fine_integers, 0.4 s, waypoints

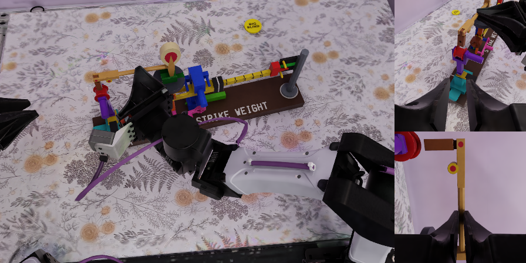R 338 106 243, 80 59 3, -1 -5 100, 8. L 266 291 277, 59 -80 -9, -80 -59 1, 20. Camera -47 19 813, 42 -2 -91, -7 -100 -1
33834,10553,24318,8561,16214,17096,772,26620,29087,27732,17437,-8690,15911,1968

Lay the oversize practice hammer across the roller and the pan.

33834,10662,23586,8605,16260,17019,0,26620,29087,27732,17437,-8690,15911,1989
